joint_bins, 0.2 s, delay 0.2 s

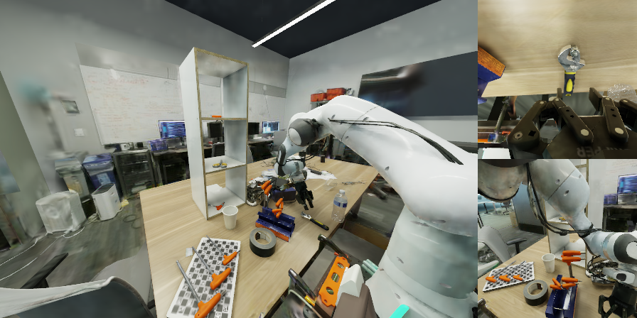R joints -6 58 -31 -93 13 110 144, 397 -327 76, -59 9 -80, -11 -99 -3, 51. Camera 49 459 597, 78 -56 -27, -58 -81 0

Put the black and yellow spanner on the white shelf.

129 130 130 117 127 142 124 145
